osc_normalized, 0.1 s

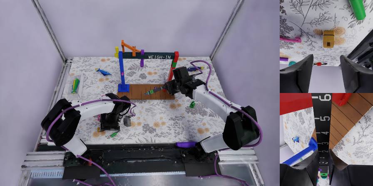R 355 -149 164, 67 7 -74, -68 -34 -65, 16. L 165 218 59, 0 25 -97, -100 -7 -2, 49. Camera -199 42 899, 57 -4 -82, -3 -100 2

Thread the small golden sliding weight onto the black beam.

[0.000, 0.000, 0.000, 0.000, 0.000, 0.000, 1.00, 0.000, -0.003, 0.000, 0.000, 0.000, 0.000, -0.13]
